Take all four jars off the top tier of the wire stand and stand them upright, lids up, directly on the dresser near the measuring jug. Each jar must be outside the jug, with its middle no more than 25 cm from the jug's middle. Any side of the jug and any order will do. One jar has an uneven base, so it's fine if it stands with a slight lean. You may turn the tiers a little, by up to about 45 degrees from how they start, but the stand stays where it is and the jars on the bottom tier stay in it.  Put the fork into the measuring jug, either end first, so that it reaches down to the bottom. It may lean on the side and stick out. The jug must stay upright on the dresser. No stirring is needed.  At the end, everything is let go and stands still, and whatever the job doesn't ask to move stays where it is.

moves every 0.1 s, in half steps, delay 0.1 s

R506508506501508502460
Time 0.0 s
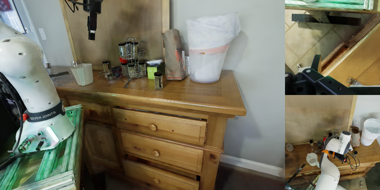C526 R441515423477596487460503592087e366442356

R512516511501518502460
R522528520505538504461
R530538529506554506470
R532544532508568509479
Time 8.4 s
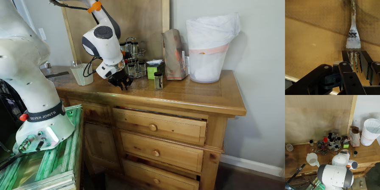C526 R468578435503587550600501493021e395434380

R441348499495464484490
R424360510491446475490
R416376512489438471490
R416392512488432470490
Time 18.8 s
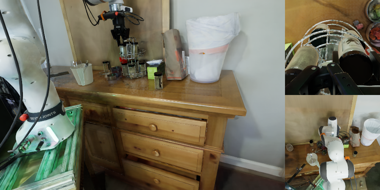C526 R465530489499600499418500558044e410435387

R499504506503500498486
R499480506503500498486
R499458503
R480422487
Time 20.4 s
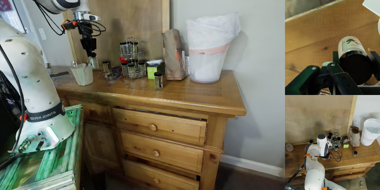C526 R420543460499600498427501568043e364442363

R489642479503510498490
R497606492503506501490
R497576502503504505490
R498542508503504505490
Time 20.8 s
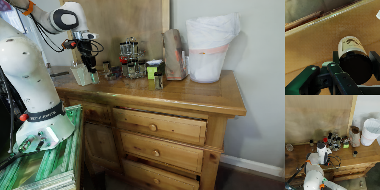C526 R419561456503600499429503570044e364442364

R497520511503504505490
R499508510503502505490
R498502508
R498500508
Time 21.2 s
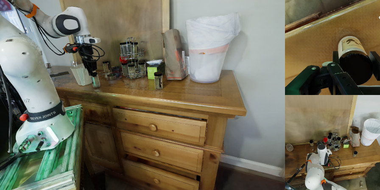C526 R419564456501600499429501570043e367440367

R498500508
R500500507
R501500506
R500498504
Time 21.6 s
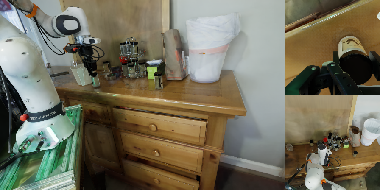C526 R419564457500600500430500572043e367440367

R500498504
hold
hold
hold
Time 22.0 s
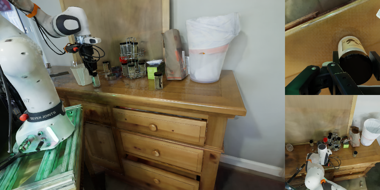C526 R419564458500600500429500571043e367440368

hold
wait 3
R499504498
R499508498
R499508498500502500515
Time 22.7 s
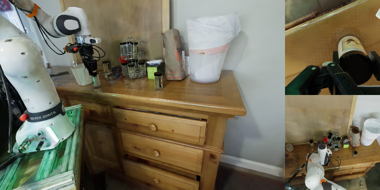C526 R419564458500600500429500571043e367440368

R502508499500502500515
R502506499502502499514
R502504499501502497506
R502484499
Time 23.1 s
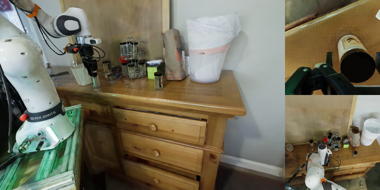C526 R419565458499600500429499571058e367440368

R502464499
R511424507501502497506
R522388512501506497506
R547372534500512496506
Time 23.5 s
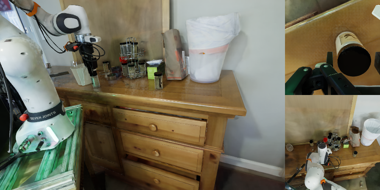C526 R420556461499600502430498572063e366441368

R569372551500520493500
R584382563499530491500
R590394569497538492500
R589402574499542494500
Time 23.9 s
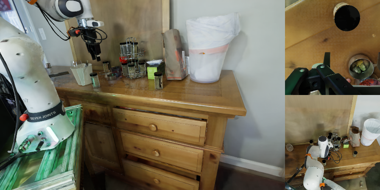C526 R430540469504600505438499578064e365441370

R585408579497544495500
R584414582497546495500
R584418586497548495500
R590426592500548496500
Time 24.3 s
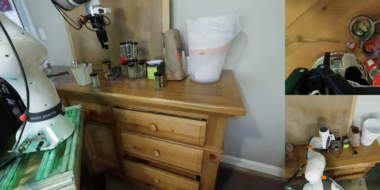C526 R444527481509599505455500589064e373438379

R594434597500546496500
R594448597499540498500
R592460598500536500500
R575472583500528504500
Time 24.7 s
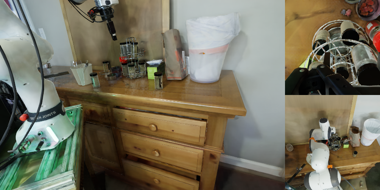C526 R458519494517599503473502596064e390436387

R558480570503520508500
R533488545505514511500
R512498528502510511500
R497502511499508506500
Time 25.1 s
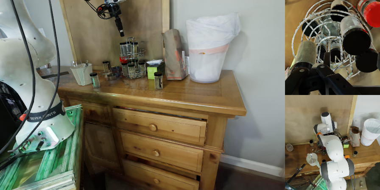C526 R467517502514599505479498598064e413436388

R489502502496506500500
R486500497493504497500
R489500493492504495500
R491500494495504496500
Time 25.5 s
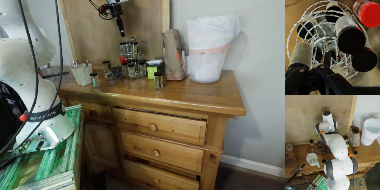C526 R466517503513599504481499598064e418437388

R498500497
R504502495
R507502496
R507500496
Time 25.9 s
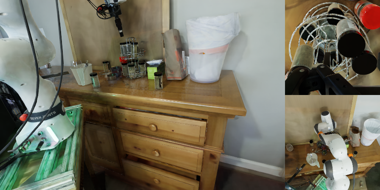C526 R465517503514599503482500598064e418437388

R505500497
hold
hold
hold
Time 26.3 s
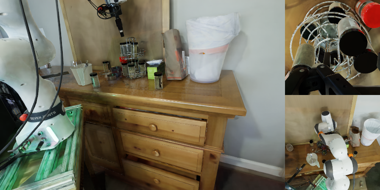C526 R466517502513599502482500598064e419437388

hold
R497510502498498508500
R494520501496498517500
R493534504496498524500
R494544509496498528500
R496560512499498524500
R497572514499498517500
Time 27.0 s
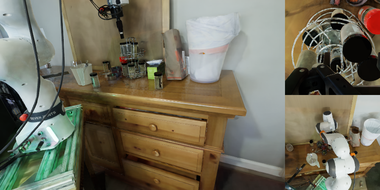C526 R465521501505600500482501598064e424439389

R494566513500498512500
R492556514501500506500
R492540514
R494526513
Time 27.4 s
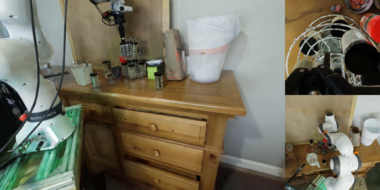C526 R465529501500600498481502598064e430441390

R496518512504500500466
R498514513504500500466
R497514511504500500470
R498514508503502501479
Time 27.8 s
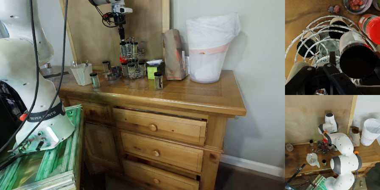C526 R465530502500600500481500598045e431441390

R498512504502502499485
R497512502500500500485
R497490499500500500485
R496468498
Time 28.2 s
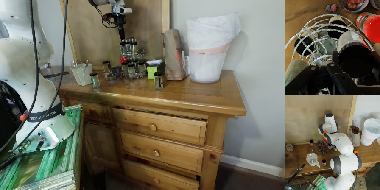C526 R465530503501600500482500598045e430441390

R494422490
R488376481499498503490
R471374445499488503490
R467398440498482501490
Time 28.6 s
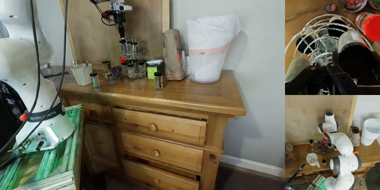C526 R464522503498600502482498598045e425440389

R460436414495476496490
R465470413494478490490
R455498389493468488490
R451510368493458485490
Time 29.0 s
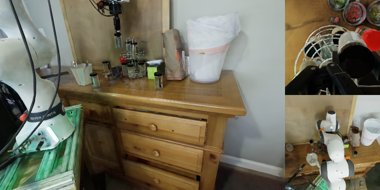C526 R458516494494600503471496596045e404436387

R443520359496448486490
R437524358499442487490
R435536366501438490490
R437546372504436491490
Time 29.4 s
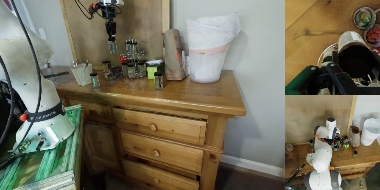C526 R450522475497600498448500585045e380437383

R440562384506436494490
R444572391506436494490
R451588406507436496490
R458600420507436496490
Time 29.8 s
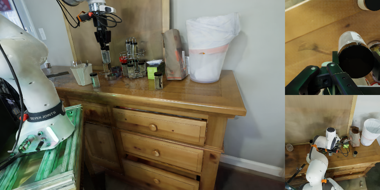C526 R442533459498600497424500566045e366440374

R466616441507438496490
R474628458506442499490
R482624476506454499490
R490618492504466500490
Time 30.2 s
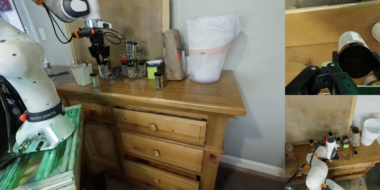C526 R439553449501600498410501543045e364441369

R493590507504478502490
R492566514505486504490
R494534520505492504490
R498512520505494504490
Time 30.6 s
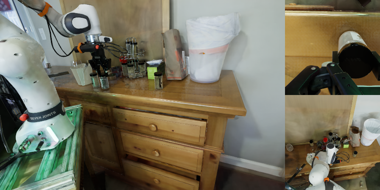C526 R438566448501600498407502536045e369439371

R500500519504496502490
R498500515504496502490
R498500515504496502490
R498500515504496502490
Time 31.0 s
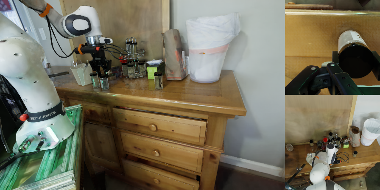C526 R438566448501600499407501536045e371438372

R500500514
R498500513
R498500513
R498500513
R498500513
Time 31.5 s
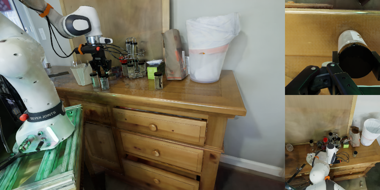C526 R438566449501600499407501536044e370439372

R497500511
R499500510
R498500508
R499500506
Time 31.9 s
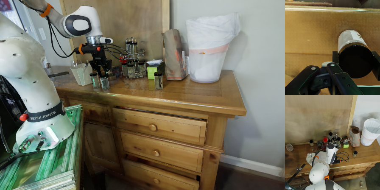C526 R438566450501600500406501535044e370439373

R498500504
hold
hold
hold
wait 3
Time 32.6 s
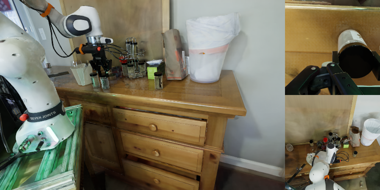C526 R438566450500600500406500535044e371438373

hold
R499504498
R499508498
R499508498500500500514
R499510498500500500513
R499510498500500500513
R502504496500500500506
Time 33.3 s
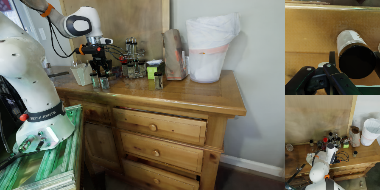C526 R437567451499600500406499534058e372438374

R508478495
R511454495
R512410497500498496506
R508372497500498496506
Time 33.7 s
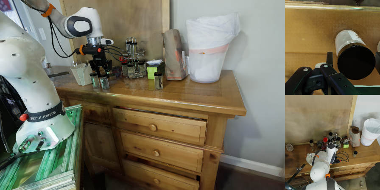C526 R437565451498600501406498535060e371439373

R510338501501492494500
R509318504505486492500
R510314505506480491500
R510316505507478493500
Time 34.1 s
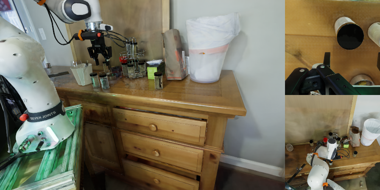C526 R439543455498600504405497530064e364441367

R518328517508474495500
R526340531508470495500
R539368556510466496500
R550392577511462498500
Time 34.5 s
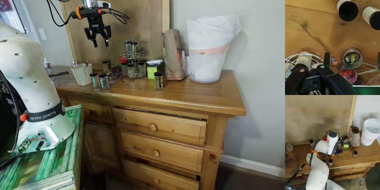C526 R443520461500599512401498516064e364442364

R564432599509462499500
R575462616508464502500
R588490629508468502500
R593506638508470502500
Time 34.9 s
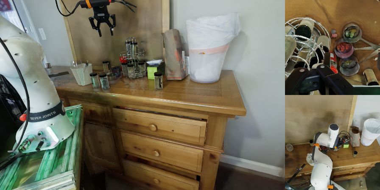C526 R450512476499598519400499498064e376437370

R594514644507472500500
R592514648507472500500
R587512644506476499500
R584508639506480499500
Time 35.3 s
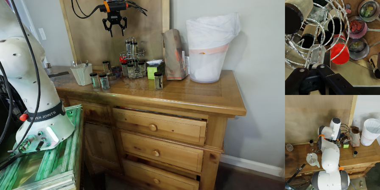C526 R462516496495597524401499485064e398434381

R570504612503484498500
R557498587503490498500
R537492555
R522488531
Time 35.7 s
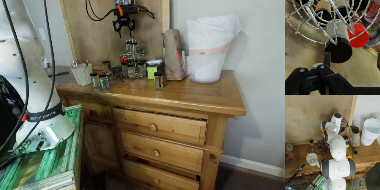C526 R471519510492596527403498477064e415436389

R510484513
R505484504496502493500
R503484498496502493500
R505486497494502494500
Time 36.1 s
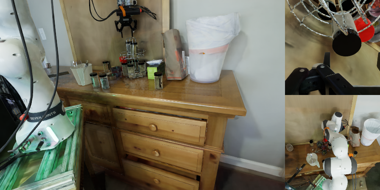C526 R472518512492596527403499477064e418438391

R502490496495504496500
R499494494
R497498495
R499500494
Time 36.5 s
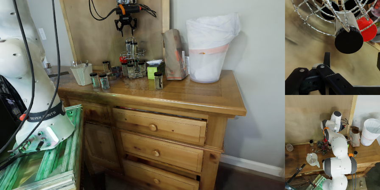C526 R472517513494596526402500478064e418438391

R501500494
R501500494
R502498496
hold
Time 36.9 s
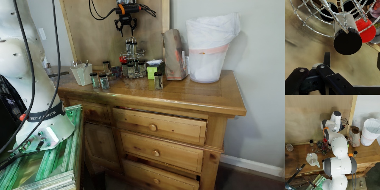C526 R472517512494597525402500478064e418438391

hold
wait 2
R503514501500506500500
R508530505500512500500
R509556506500514500500
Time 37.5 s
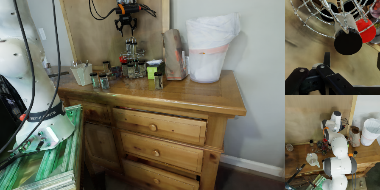C526 R473517512494597525402499480064e418438391

R510580508502510499500
R506584510502506499500
R506578510
R505554511
